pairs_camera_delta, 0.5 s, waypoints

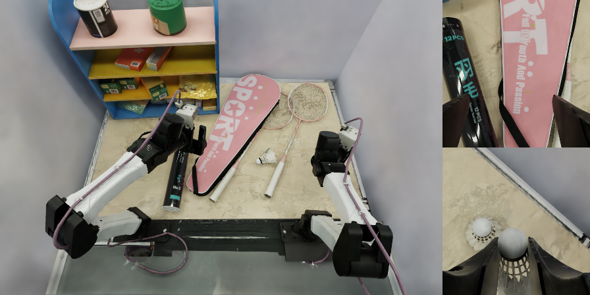R 444 30 919, 73 -24 64, 64 56 -52, 27. L -99 -29 878, 38 -33 86, 91 27 -30, 86. Camera 954, 0 -49 -87

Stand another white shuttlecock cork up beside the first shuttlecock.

R: position x=+73 y=+41 z=+20 rotation rx=+15.8 ry=+26.8 rz=+18.5 grip=-10 | L: position x=+0 y=+0 z=+0
